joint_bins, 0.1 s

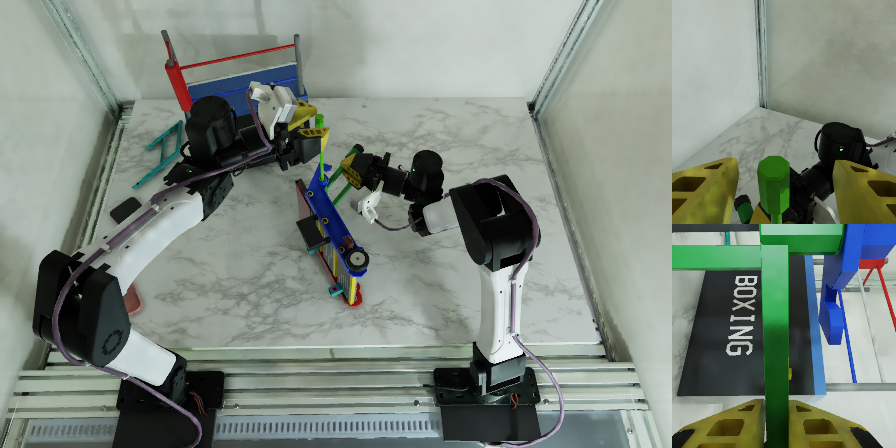R joints 18 122 56 65 -51 -90, 437 -38 145, 38 92 -1, 1 1 100, 10. L joints -23 87 68 17 40 1, 373 16 353, 42 -91 -3, -91 -42 2, 48. Camera -170 -5 946, 50 -1 -87, -1 -100 1

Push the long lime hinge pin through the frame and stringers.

128 128 128 128 128 128 0 128 128 128 128 128 128 134
